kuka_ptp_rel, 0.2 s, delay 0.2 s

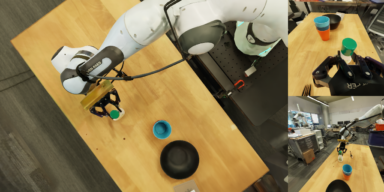R joints -31 68 12 -66 35 99 44, 648 -74 95, -7 83 -56, 100 9 0, 37. Camera 545 -34 1166, -3 -3 -100, -81 58 1

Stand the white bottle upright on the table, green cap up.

PTP_REL {A1 0.10, A2 -0.22, A3 -0.18, A4 -0.25, A5 0.12, A6 0.01, A7 -0.09}
GRIP(64.4)
